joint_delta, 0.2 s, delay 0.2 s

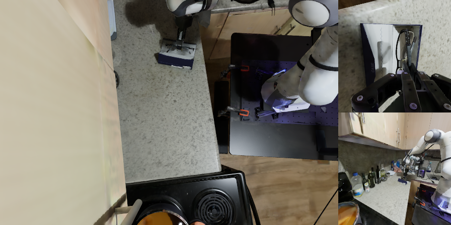R joints -23 19 -9 -129 38 130 -54, 452 -176 81, 6 47 -88, 12 87 47, 8. Camera 474 272 1036, 1 -15 -99, -100 -5 0

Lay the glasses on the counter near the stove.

R499491498500492491508492
